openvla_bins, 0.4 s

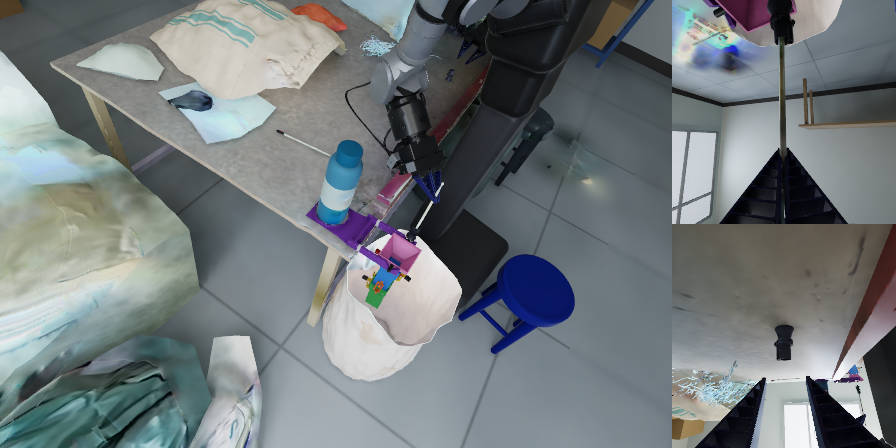R 528 -683 1550, -64 73 24, 65 68 -34, 42. L 235 -59 883, 32 94 15, 83 -35 42, 5. Camera 868, 17 -56 -81

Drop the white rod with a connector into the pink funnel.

128 128 128 128 128 128 104 119 138 118 127 137 141 0
